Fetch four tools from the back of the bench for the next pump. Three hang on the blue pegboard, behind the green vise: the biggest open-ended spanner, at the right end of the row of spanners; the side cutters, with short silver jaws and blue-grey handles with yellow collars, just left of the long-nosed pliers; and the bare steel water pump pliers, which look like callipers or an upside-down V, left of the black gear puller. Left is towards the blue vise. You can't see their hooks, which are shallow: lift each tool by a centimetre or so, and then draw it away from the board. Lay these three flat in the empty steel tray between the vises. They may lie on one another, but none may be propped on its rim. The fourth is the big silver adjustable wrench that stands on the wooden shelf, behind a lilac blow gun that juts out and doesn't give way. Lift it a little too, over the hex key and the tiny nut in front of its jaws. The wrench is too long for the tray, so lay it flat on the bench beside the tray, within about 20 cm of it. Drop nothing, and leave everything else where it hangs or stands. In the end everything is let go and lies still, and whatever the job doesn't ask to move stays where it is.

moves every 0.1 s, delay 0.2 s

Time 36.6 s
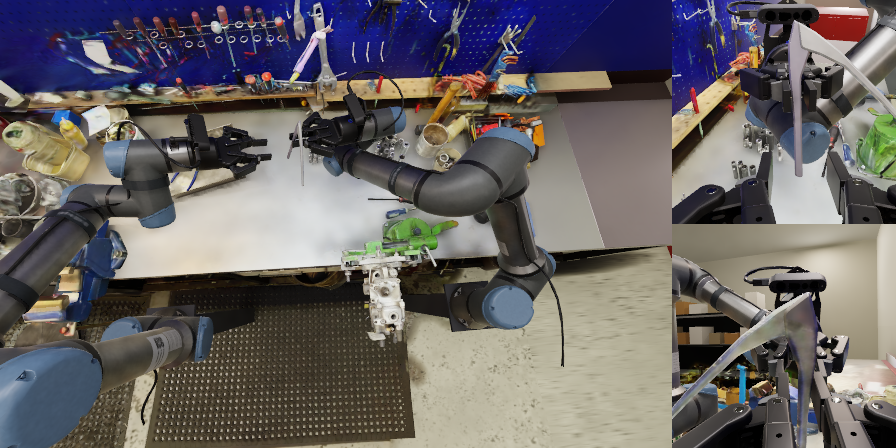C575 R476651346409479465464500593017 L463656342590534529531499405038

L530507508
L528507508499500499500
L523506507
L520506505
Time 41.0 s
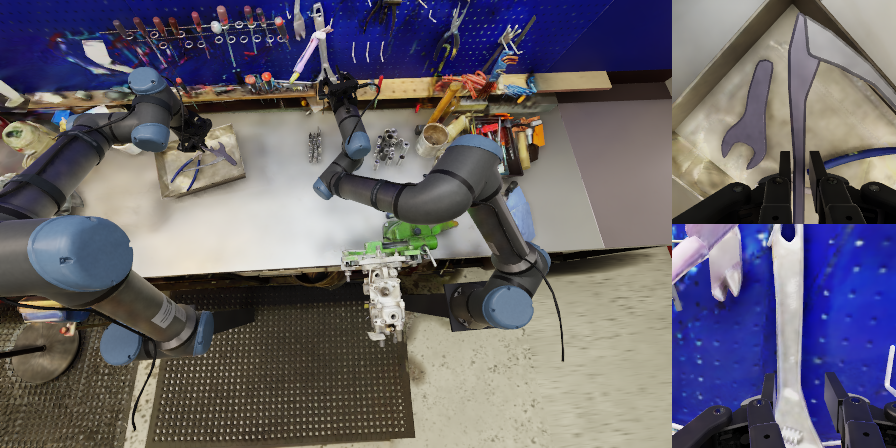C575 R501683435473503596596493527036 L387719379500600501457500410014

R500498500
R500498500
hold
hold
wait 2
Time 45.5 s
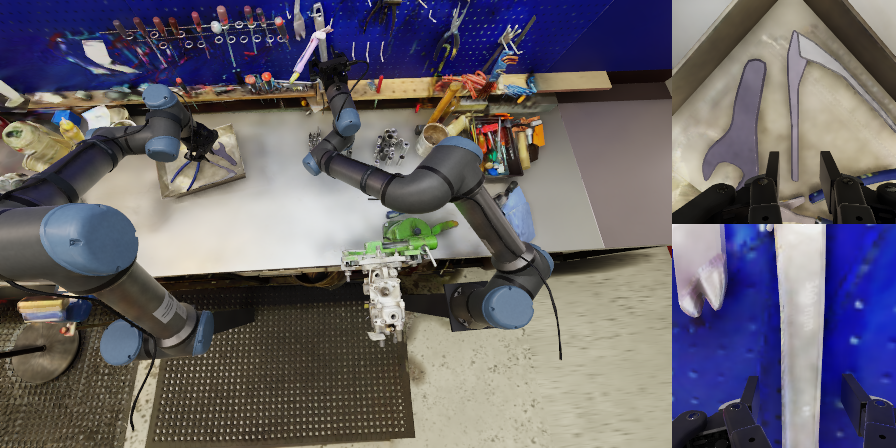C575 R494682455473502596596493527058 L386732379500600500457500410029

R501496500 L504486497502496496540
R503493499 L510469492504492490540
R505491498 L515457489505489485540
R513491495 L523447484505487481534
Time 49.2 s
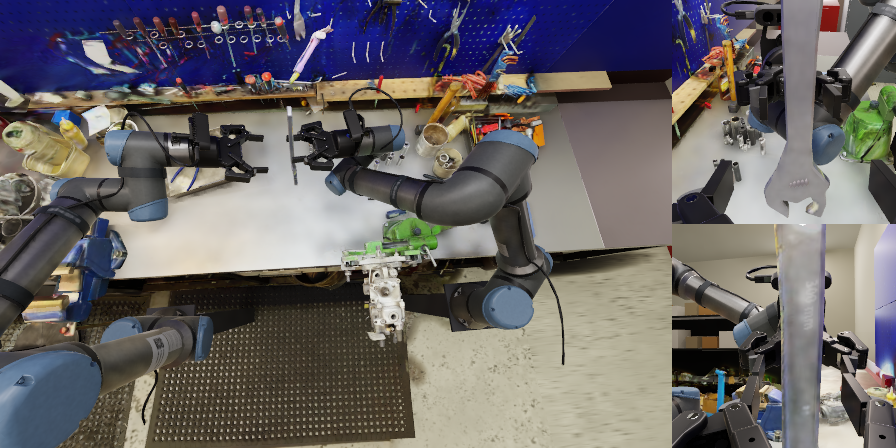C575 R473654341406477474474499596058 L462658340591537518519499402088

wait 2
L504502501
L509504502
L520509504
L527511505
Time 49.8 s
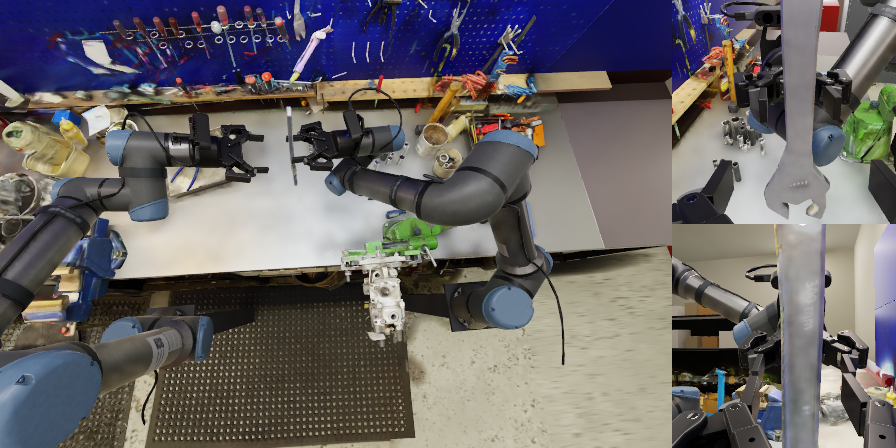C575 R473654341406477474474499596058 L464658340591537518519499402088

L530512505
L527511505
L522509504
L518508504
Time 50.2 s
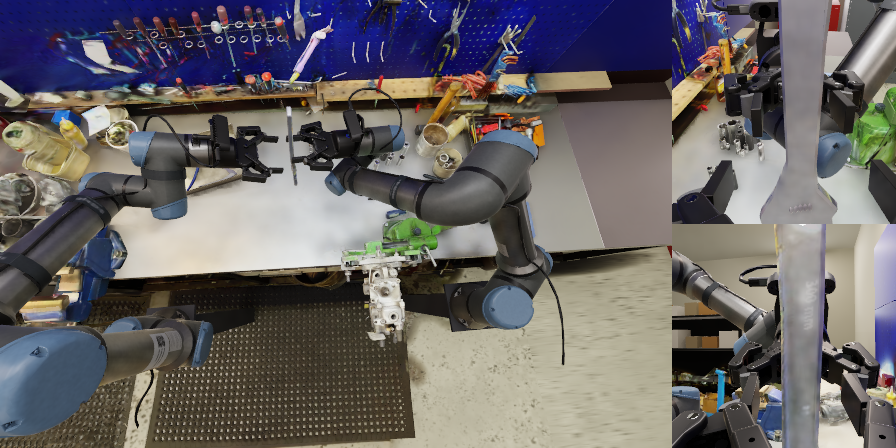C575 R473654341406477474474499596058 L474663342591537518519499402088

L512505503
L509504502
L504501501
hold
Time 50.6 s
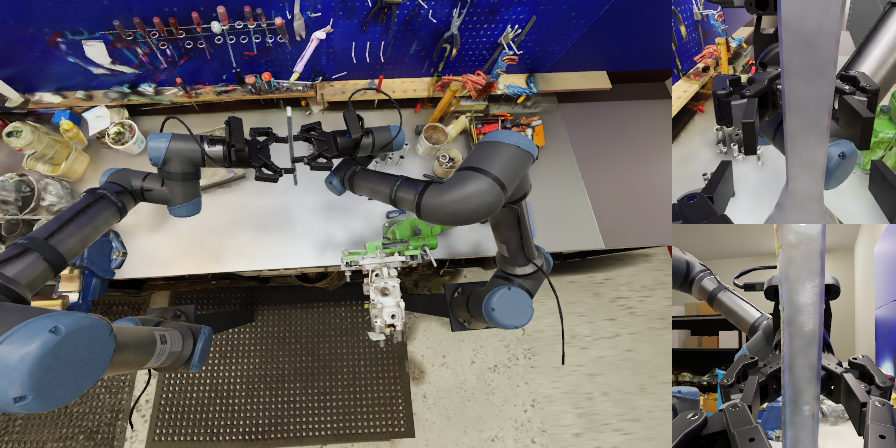C575 R473654341406477474474499596058 L479665343591537518519499402088

hold
hold
hold
L500499500500500501460
L500499500500500501460
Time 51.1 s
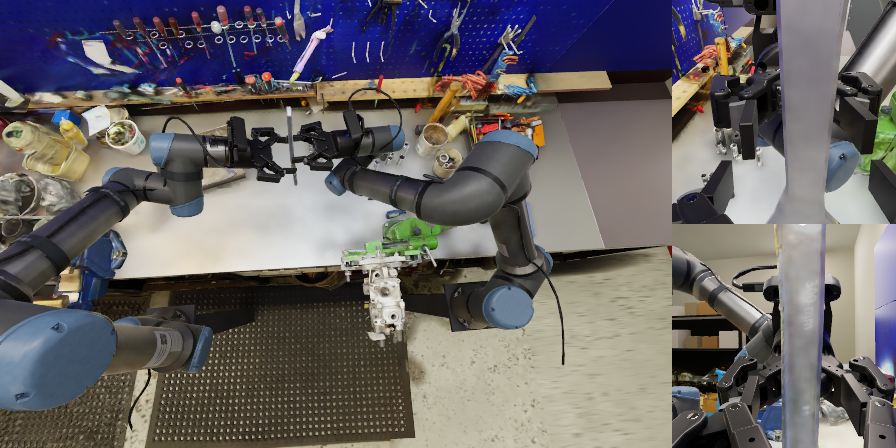C575 R473654341406477474474499596058 L479665343591537517519499402088

L500499500501500500460
L500499499501500500460
L499500500500500500460
L499500500500500500460
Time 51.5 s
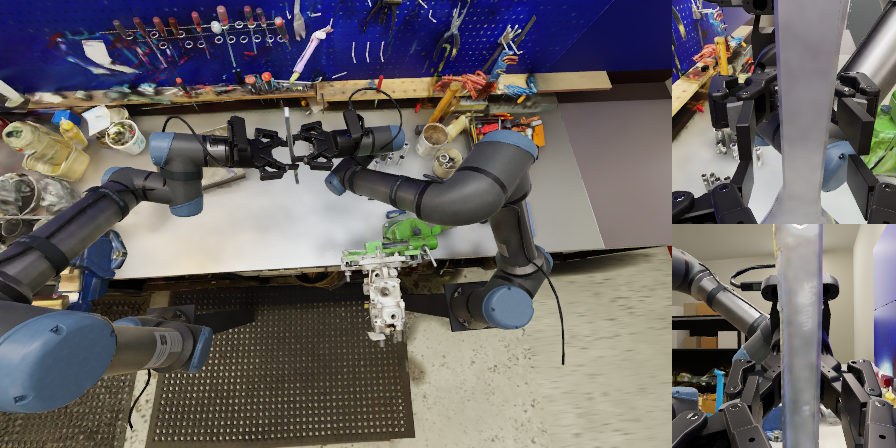C575 R473654342406477474474499597058 L479665343591537518519499402064

L500500501500500500460
hold
hold
hold
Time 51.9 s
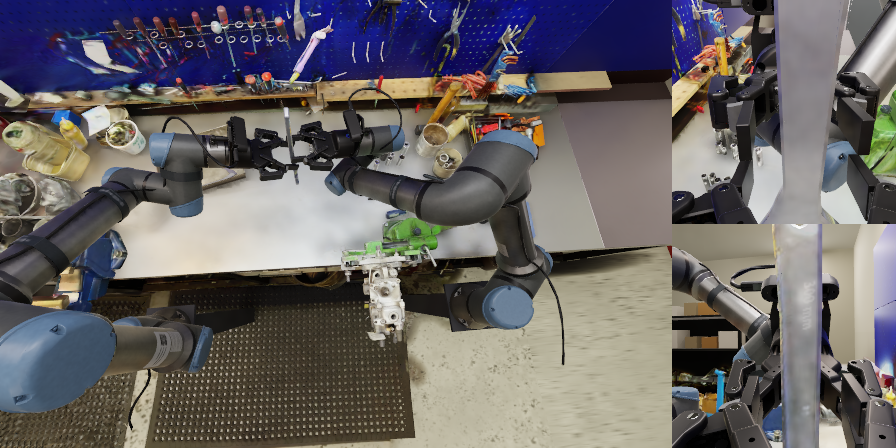C575 R473654342406477474474499597058 L479665343591537517519499402064

hold
R501501500500499499523
R502501500500499499523
R511503502500499500523
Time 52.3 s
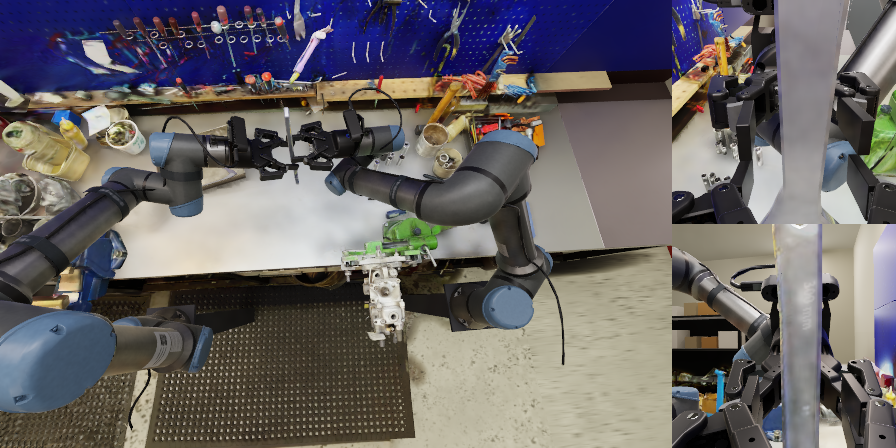C575 R473654342406477474474499597058 L479665343591537517519499402064

R518504506500501500518 L499499500
R529507509500501500505 L496500499
R533508510 L494500499
R530505509 L482502496499498503490
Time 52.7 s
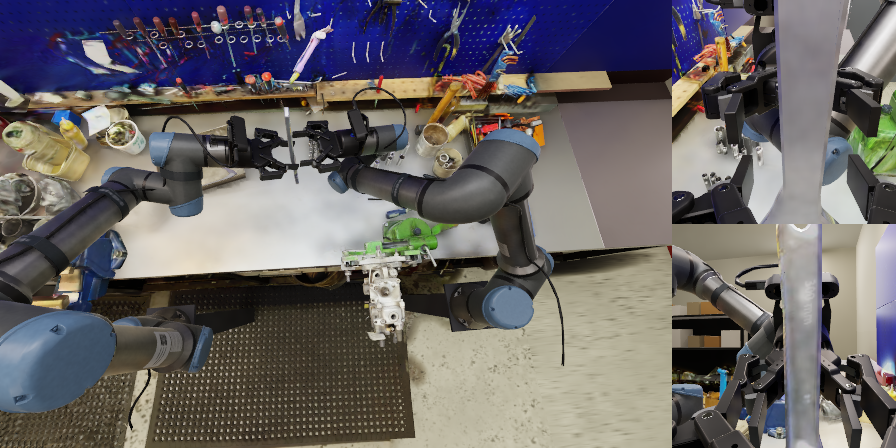C575 R479656343406478474473499596081 L479665343591538518519499402064

R521503506 L472503494498497506490
R510501503 L455509491496493514490
R505499502 L447513490494491519490
R501498501 L441519489493490523490
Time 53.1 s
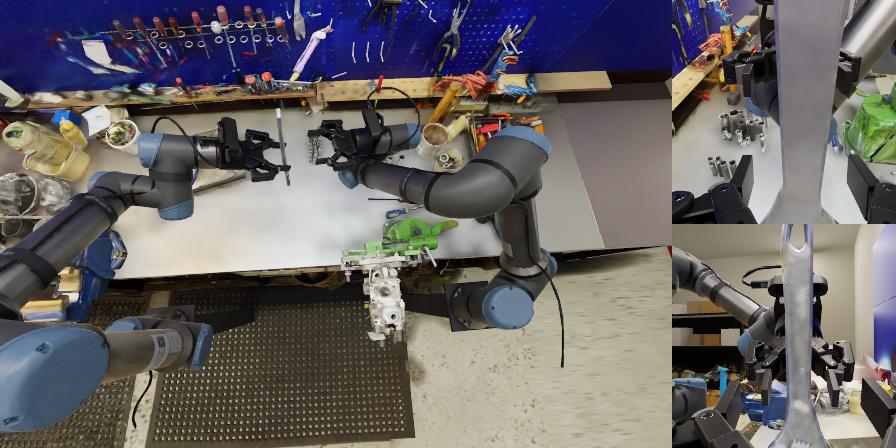C575 R487658345406478474473499596081 L469666341587545520523498403064

L442521489493491524490
L441526489492493526490
L439528489492493527490
L439532489491495528490
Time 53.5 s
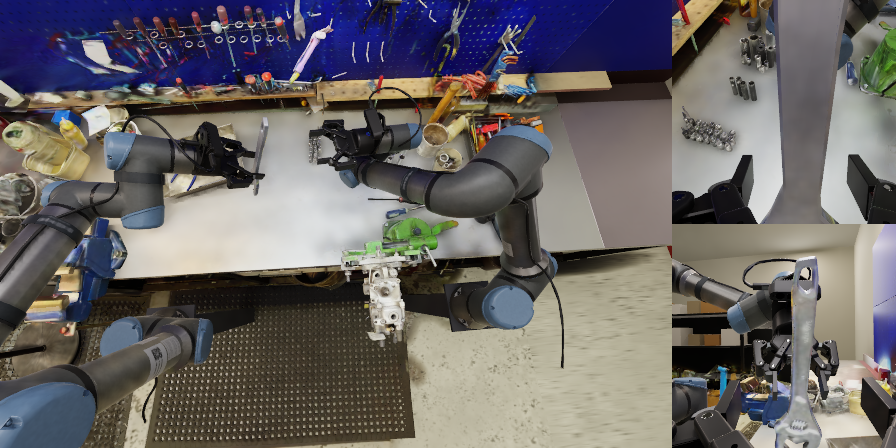C575 R487658345406478474473499596081 L448674337566571524535499406064

L440534489491496529490
L445534490490498528490
L448536490490499527490
L450539490489501527490
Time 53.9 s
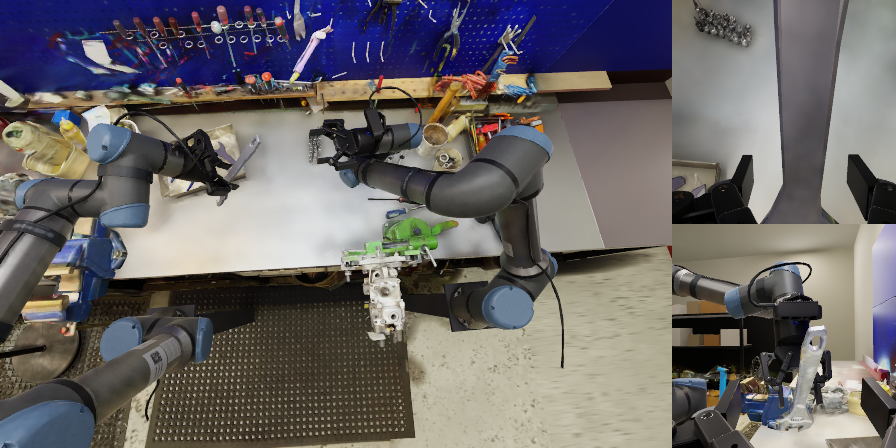C575 R487658345406478474473499596081 L423688333531594516541502409064

L449543490489502528490
L451547490488504528490
L454550490488504528490
L461555491489505523490
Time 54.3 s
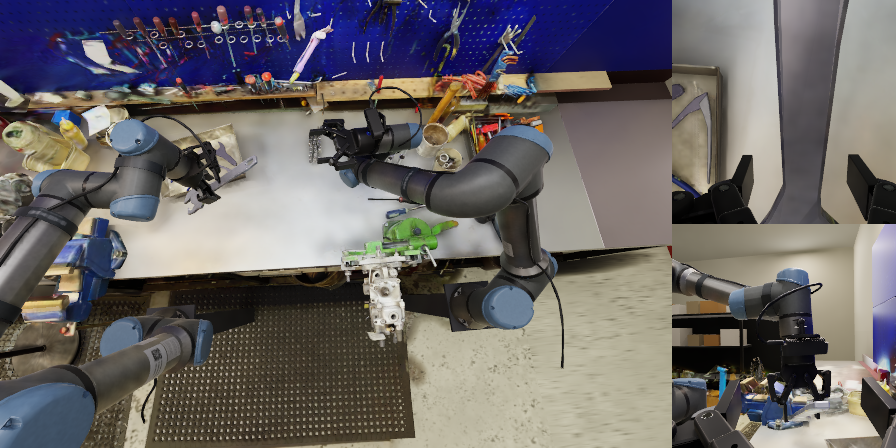C575 R487657345406478474474499596081 L405703330497600502537503407064

L465557492491504519490
L475554495494503512490
L482549496496502508490
L491537497498501503490
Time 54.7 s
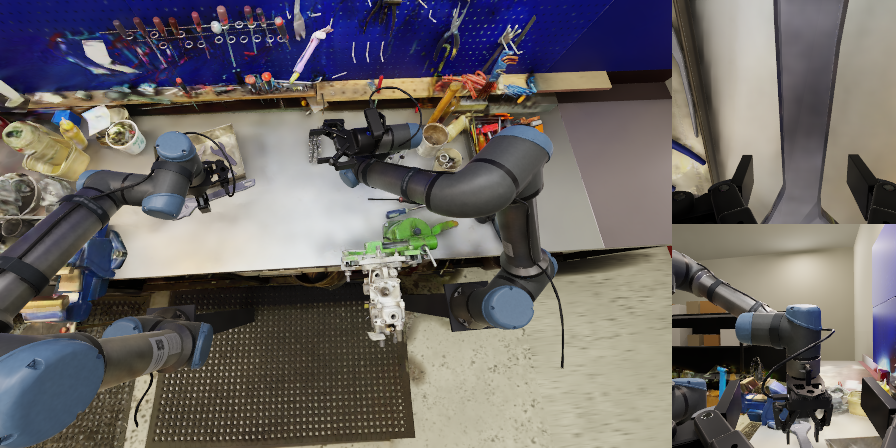C575 R487657345406478474474499596081 L393723328475596492533501406064

L493527497
L497513498
L498506499
hold
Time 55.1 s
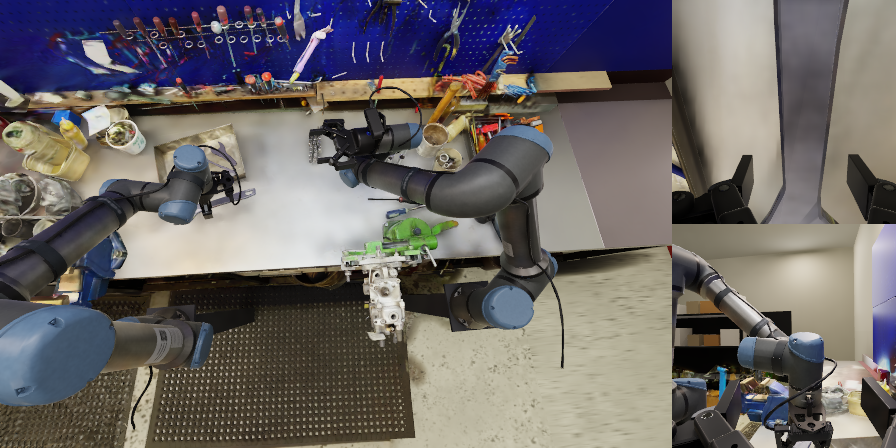C575 R487657345406478474474499596081 L391732327473596491532500405064

hold
L500506499
L500510499
L500521499
L500528499
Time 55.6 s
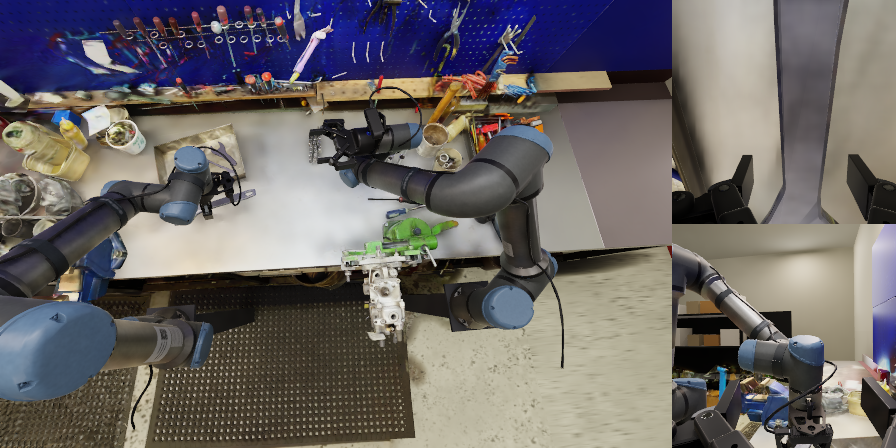C575 R487657345406478474474499596081 L391733327473596491532500405064

L500531499
L500528499
L500520499
L500516498
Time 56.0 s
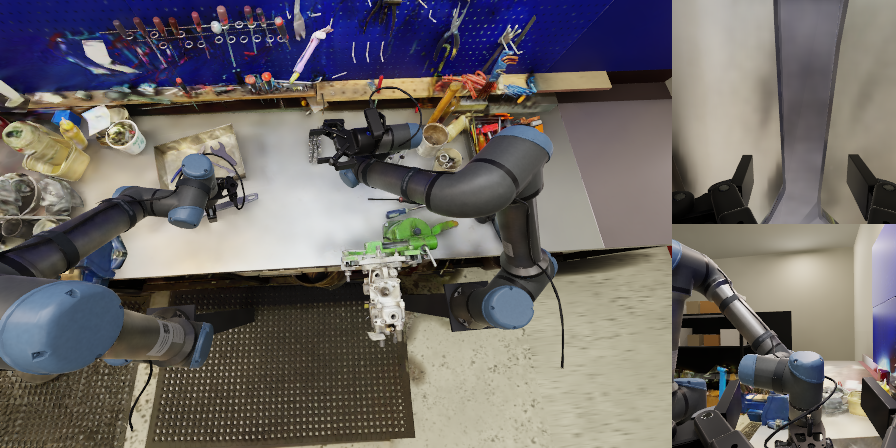C575 R487657345406478474474499596081 L391744327473596491532500405064

L500509499
L500507499
L500502500
L500501499
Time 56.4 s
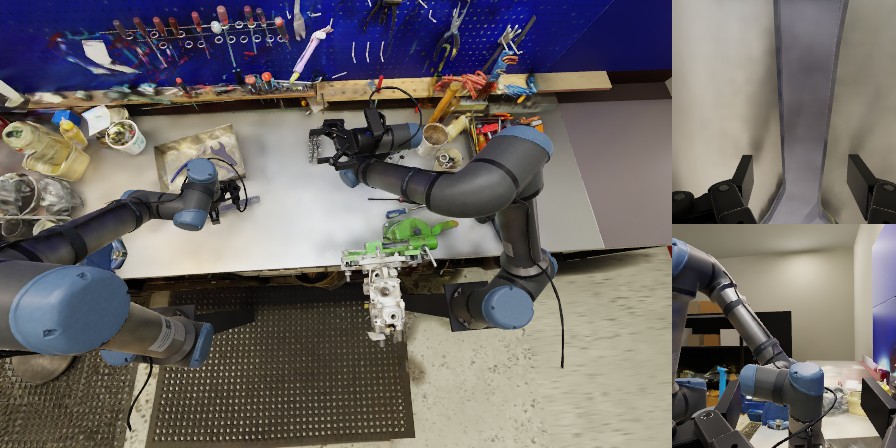C575 R487657345406478474474499596081 L391747327473596491532500405064

hold
hold
L500499499500500500524
L500498499500500500524
L501489500500500500524
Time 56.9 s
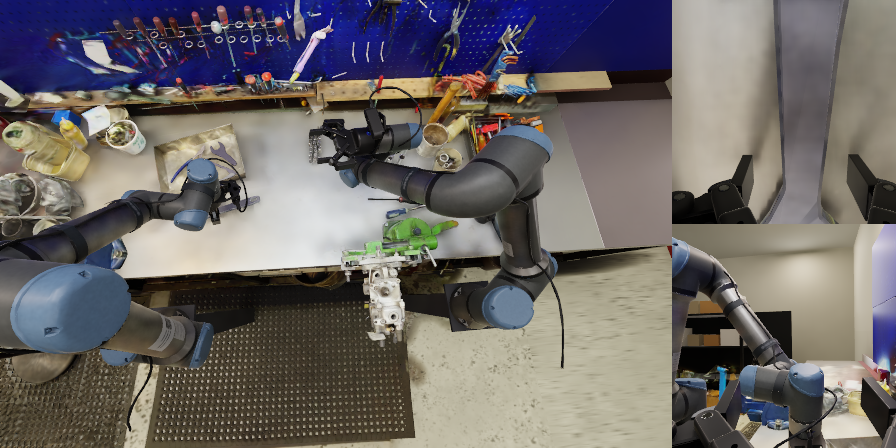C575 R487657345406478474474499596081 L391747327473596491532500405064

L501482500500500500518
L504464502500500500506
L507452502
L511443505
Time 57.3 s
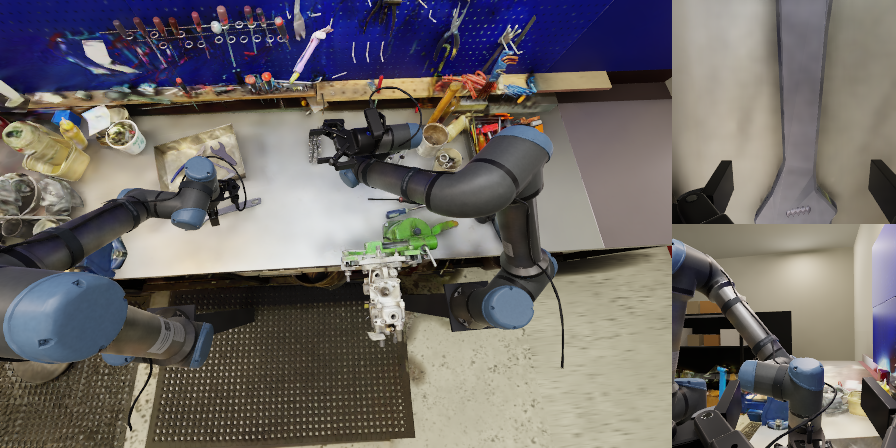C575 R487657345406478474474499596081 L391739327473596490532500405088

L513445505
L512457504
L510468503
L505485501
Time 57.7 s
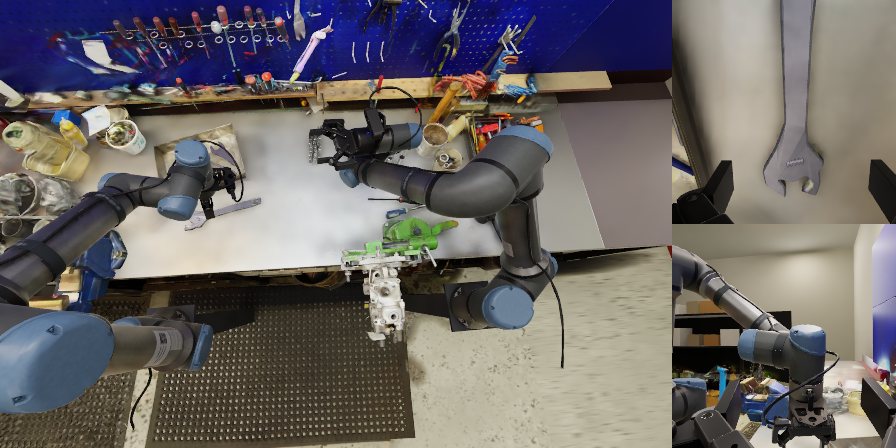C575 R487657345406478474474499596081 L395721328473596491532500405088

L502493501
hold
hold
hold
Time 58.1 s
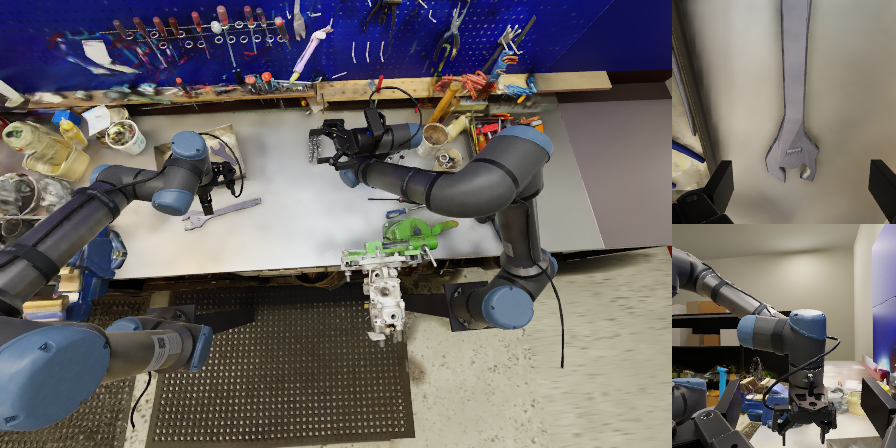C575 R487657345406478474474499596081 L396718329473596491532500405088

hold
hold
hold
hold
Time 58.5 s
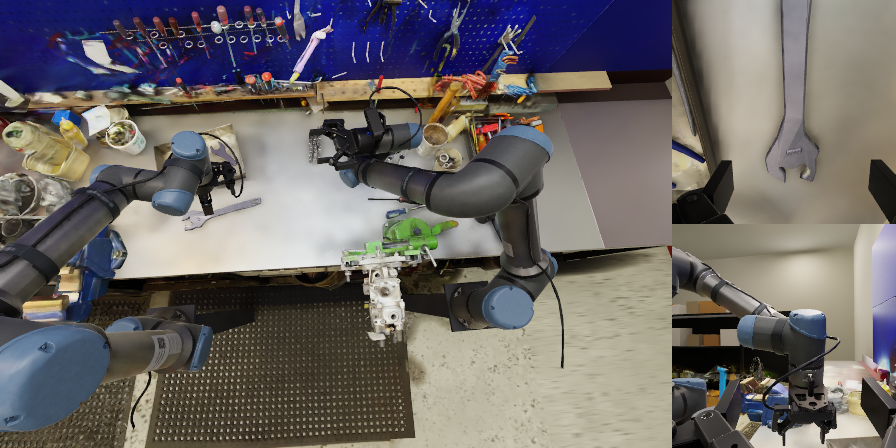C575 R487657345406478474474499596081 L396718329473596491532500405088

hold
hold
hold
hold
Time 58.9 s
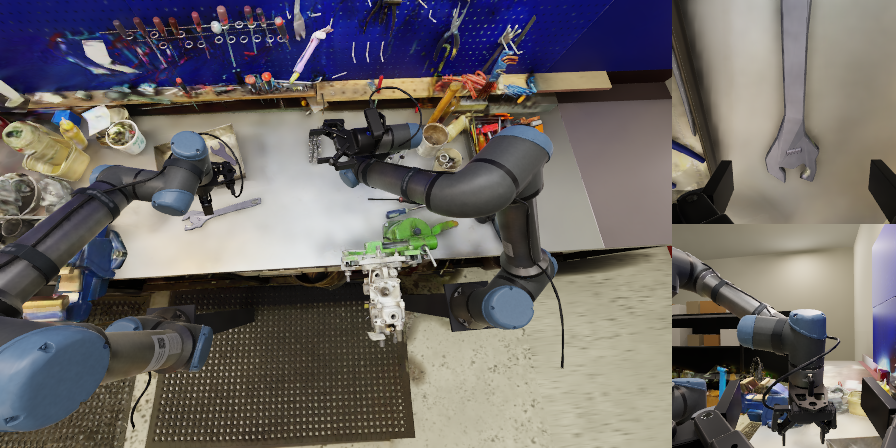C575 R487657345406478474474499596081 L396718329473596491532500405088

hold
hold
hold
hold
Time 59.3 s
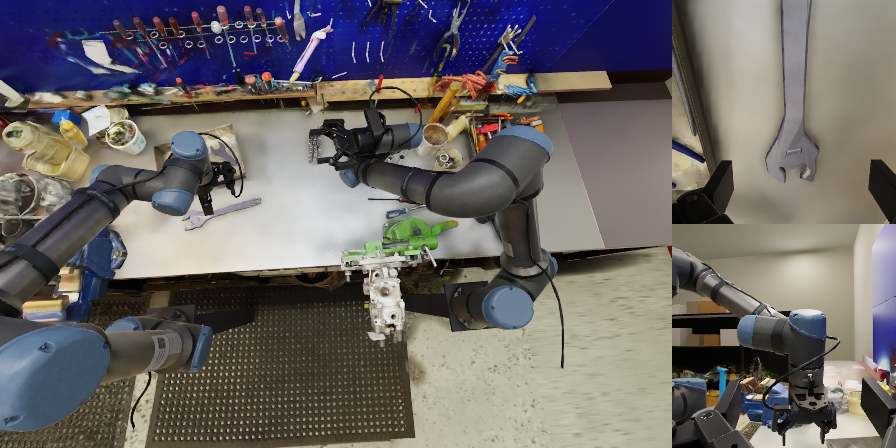C575 R487657345406478474474499596081 L396718329473596491532500405088

done
